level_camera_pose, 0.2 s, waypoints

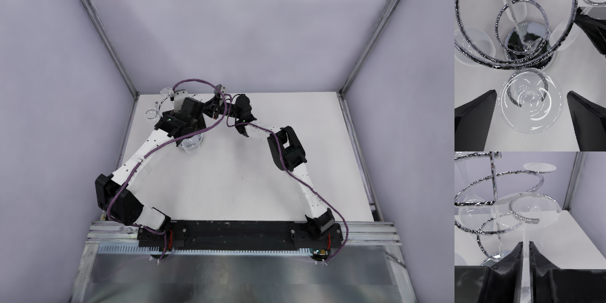R -142 773 658, -97 -19 17, 18 -5 98, 7. L -182 728 527, -25 62 74, 95 2 31, 86. Camera 962, -2 87 49, 100 3 0
R464693415403481517518495598007 L455682382475562574595502531086

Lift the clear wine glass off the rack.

R464693415403481517518495598000 L455682382475562574595502531087
